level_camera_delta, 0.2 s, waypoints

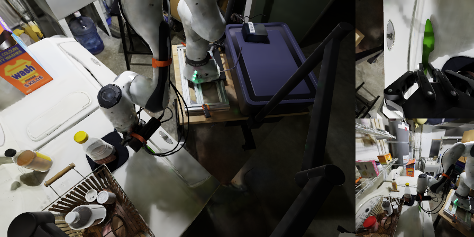R -181 729 266, 1 100 1, -60 1 -80, 16. Camera 763, 0 89 45, 100 0 0

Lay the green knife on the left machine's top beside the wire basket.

R493513489501502502485
